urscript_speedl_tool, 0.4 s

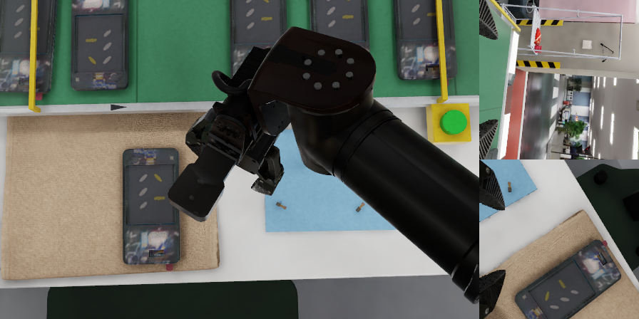R -33 777 72, -14 96 -23, -85 0 53, 76. L -566 675 144, -11 4 99, 99 -8 11, 95. Camera 840, -2 99 12, 100 3 0

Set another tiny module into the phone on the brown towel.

speedl(in_tool([-0.062, -0.070, -0.019, -0.11, -0.06, 0.45]), a=5) # right
rq_move(139) # right
speedl(in_tool([0.000, 0.000, 0.000, 0.00, 0.00, 0.00]), a=5) # left
rq_move(0) # left
